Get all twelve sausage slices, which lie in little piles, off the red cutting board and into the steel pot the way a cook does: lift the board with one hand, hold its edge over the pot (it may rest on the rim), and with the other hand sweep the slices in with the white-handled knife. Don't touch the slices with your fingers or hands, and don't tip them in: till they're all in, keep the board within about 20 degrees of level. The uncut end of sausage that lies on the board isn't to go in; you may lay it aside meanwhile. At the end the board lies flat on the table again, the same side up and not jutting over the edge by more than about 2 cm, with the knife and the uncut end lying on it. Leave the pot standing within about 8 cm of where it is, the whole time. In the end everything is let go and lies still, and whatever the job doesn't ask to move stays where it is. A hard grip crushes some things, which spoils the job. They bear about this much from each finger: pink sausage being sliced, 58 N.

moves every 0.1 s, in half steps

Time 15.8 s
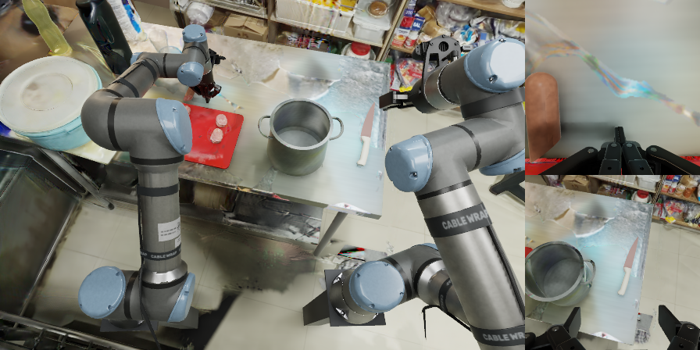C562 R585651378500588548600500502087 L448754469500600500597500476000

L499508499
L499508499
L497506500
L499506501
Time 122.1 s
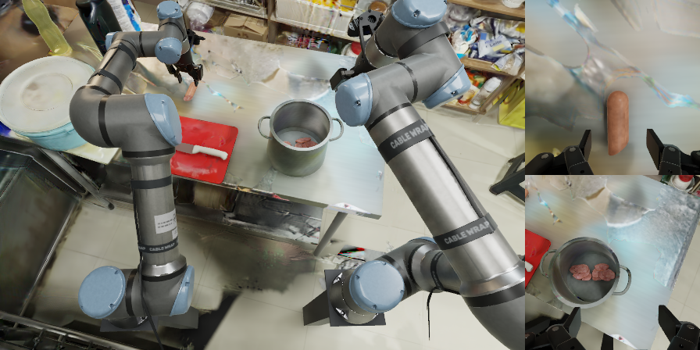C562 R560658398493595530597500523087 L430742481500600500597500475065

L500522503500500500490
L500532503500500500490
L499532501500500500490
L499536501
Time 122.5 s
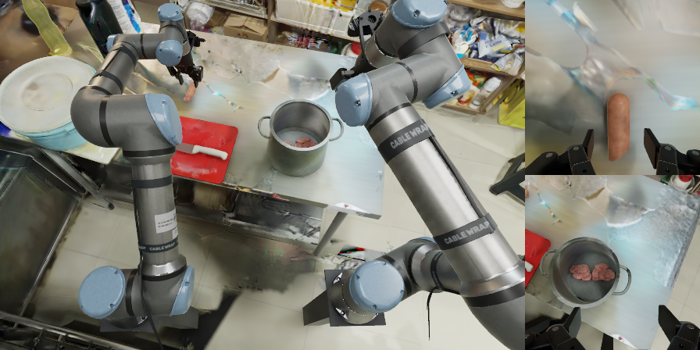C562 R560658398493595530597500523087 L430744481500600500597500475057

L499538501500498500495
L500540500
L500542500
L499540499
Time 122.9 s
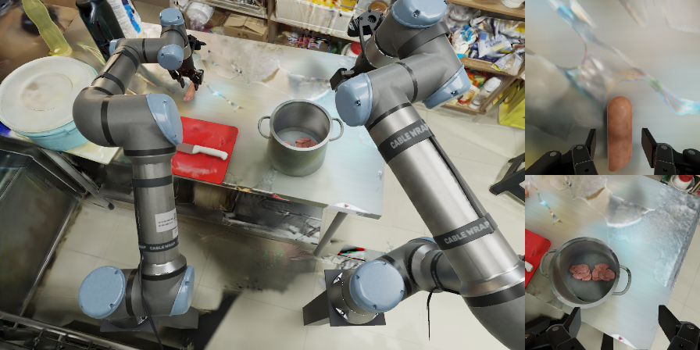C562 R560658398493595530597500523087 L430749481500600500597500475055

L499538499
L499530499499500501482
L499522499499500501482
L499516499500500500468
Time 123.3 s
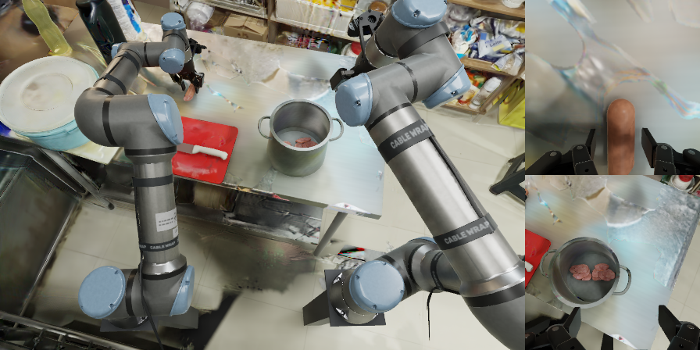C562 R560658398493595530597500523087 L430752481500600500597500476050

L500510500500500500468
L500506500500500500474
L501504499500500500483
L500498497500500500489
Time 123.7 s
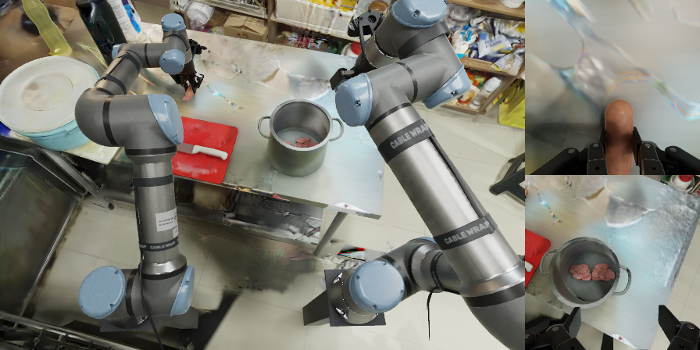C562 R560658398493595530597500523087 L430753481500600500597500476030

L500494497500500500490
L500478497500500500490
L500462497
L499456487
L499454479
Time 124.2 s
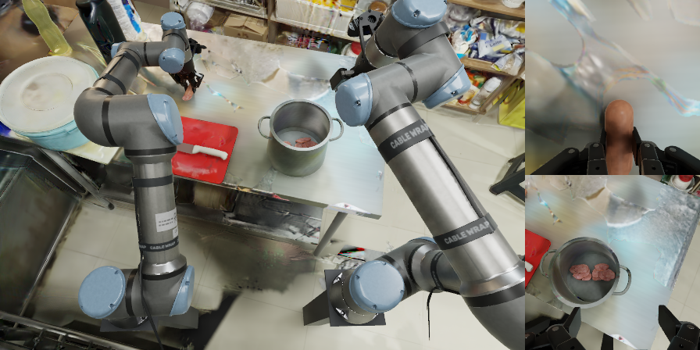C562 R560658398493595530597500523087 L430751481500600500597500476029

L499456470
L499468470
L499476465
L497484463
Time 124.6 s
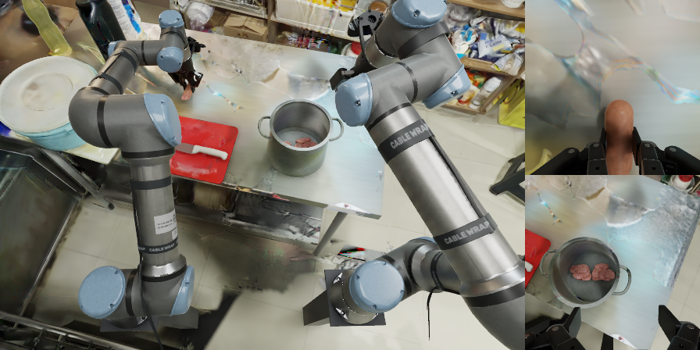C562 R560658398493595530597500523087 L430747477500600500597500476029

L497488458
L497492455
L497494452
L496494453
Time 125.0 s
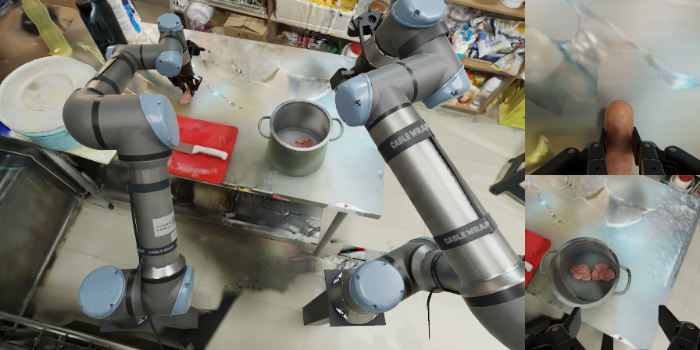C562 R560658398493595530597500523087 L430747472500600500597500476029

L496494453
L496494453
L497494452
L497496452
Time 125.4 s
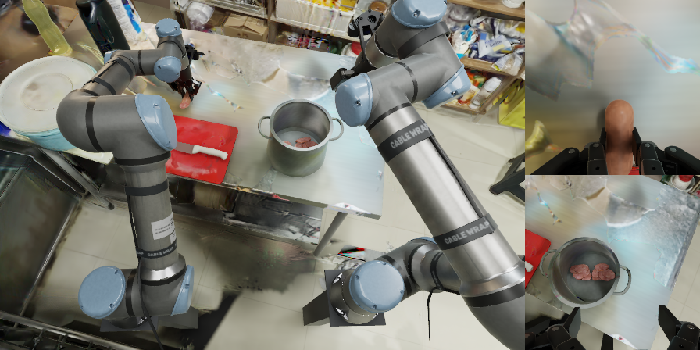C562 R560658398493595530597500523087 L430747466500600500597500476029

L496496450
L496496450
L497496463
L497496463
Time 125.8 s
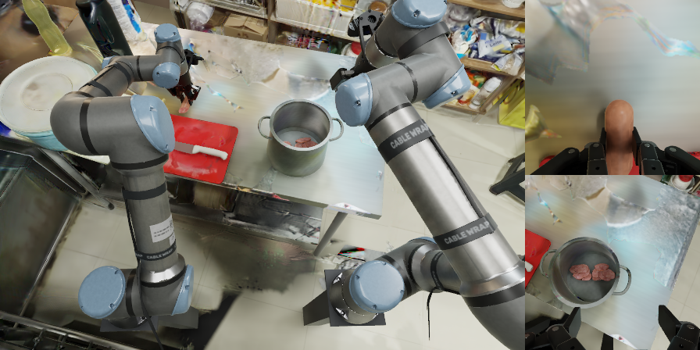C562 R560658398493595530597500523087 L430747460500600500597500476029

L499496462
L497496458
L497496455
L497496452
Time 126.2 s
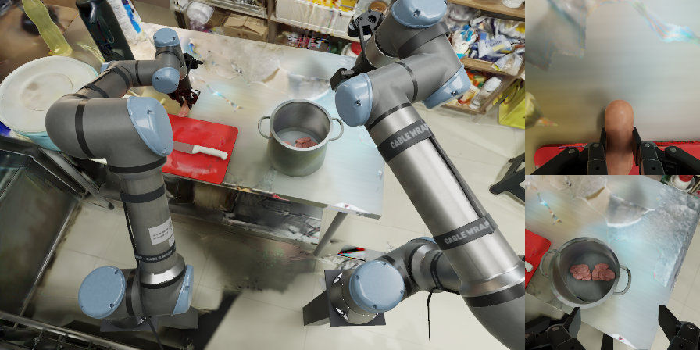C562 R560658398493595530597500523087 L430747455500600500597500476029

L497496452
L497496463
L497496463
L496496462
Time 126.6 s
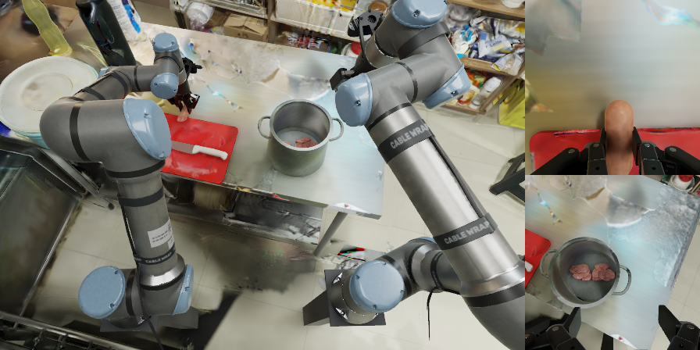C562 R560658398493595530597500523087 L430747450500600500597500476029

L497496458500498500490
L497496455
L497496452
L497496452
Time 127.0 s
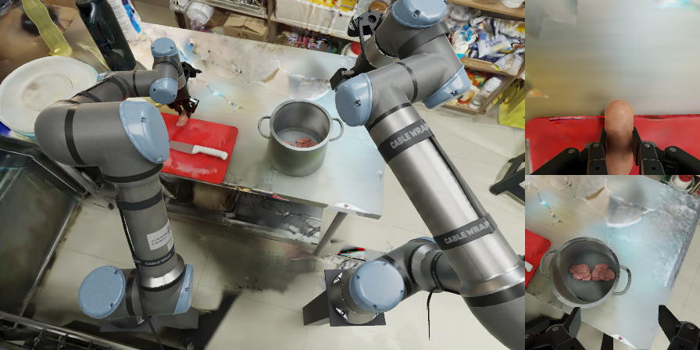C562 R560658398493595530597500523087 L429747445500600500597500476029

L496498450
L496500450
L497500452
L497502452
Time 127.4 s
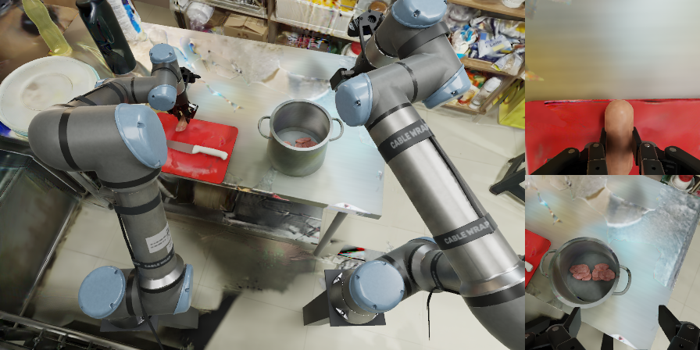C562 R560658398493595530597500523087 L429748439500600500597500476029

L497500463
L497506472
L499514479
L499518487
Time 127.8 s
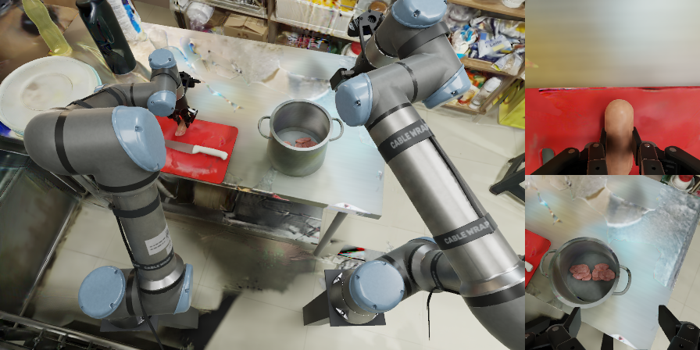C562 R560658398493595530597500523087 L429749435500600500597500476029

L499518493
L499516496500500500514
L499512499
L499508499500500500521
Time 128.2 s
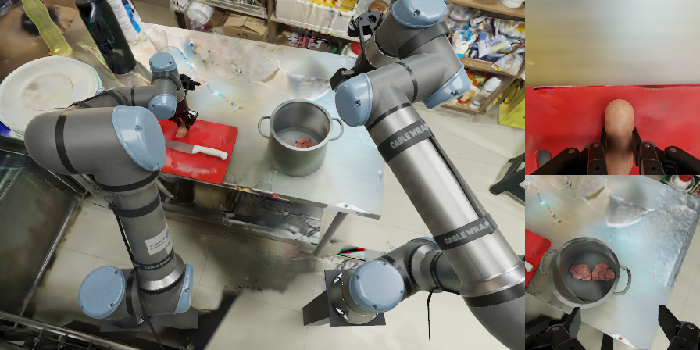C562 R560658398493595530597500523087 L429751434500600500597500476030

L499504499500500500521
L499502499500500500519
L497502500500500500506
hold
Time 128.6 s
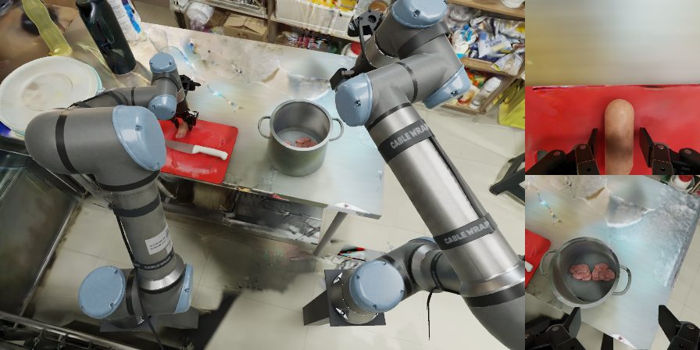C562 R560658398493595530597500523087 L429751434500600500597500476050

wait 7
L501492499
L501484499
L501460499
L500436500
L494408489504500499500
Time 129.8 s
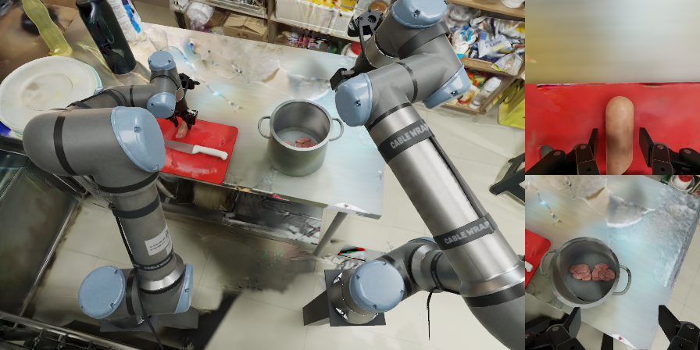C562 R560658398493595530597500523087 L429748434500600499597500476050

L489386474507500499500
L478368449511500497510
L466356426514500497510
L461348409516500496516
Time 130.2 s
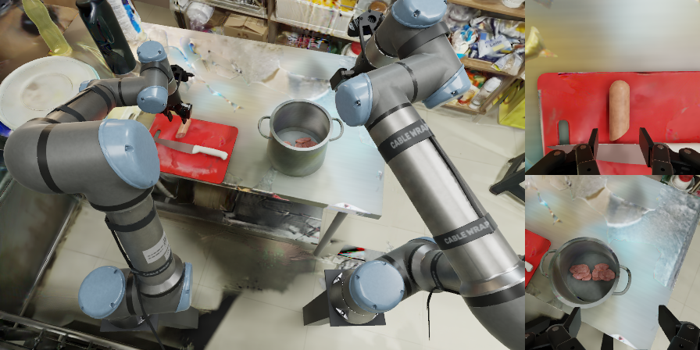C562 R560658398493595530597500523087 L426733429501600503597500476052

L468382425514500497516
L465380419514500497511
L464378415514500497513
L460364405516500496510
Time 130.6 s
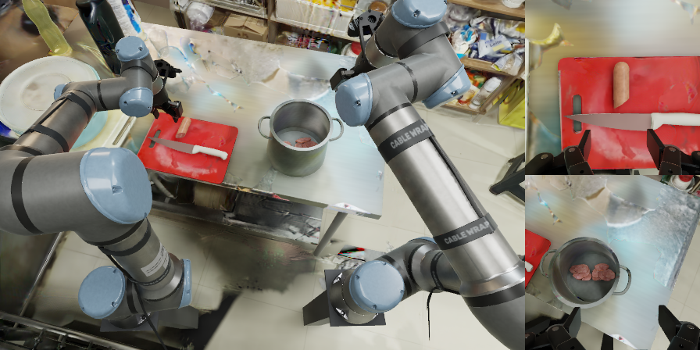C562 R560658398493595530597500523087 L422718419502600509597500476066

L457352397518500496513
L467384418514500497513
L467382415514500497509
L465380414514500497512
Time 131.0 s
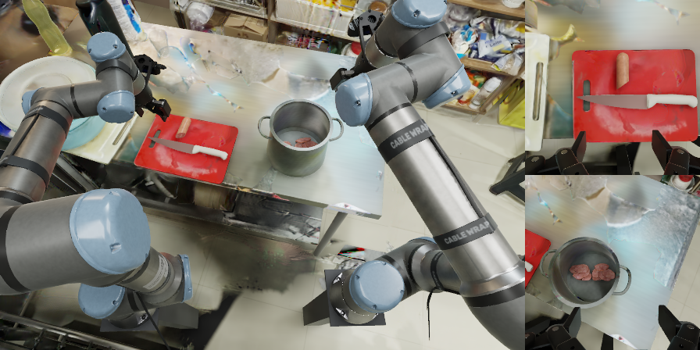C562 R560658398493595530597500523087 L417703409504599516597500476077

L462370408516500496509
L465380414516500496509
L469394423514500497509
L479426445510500499506
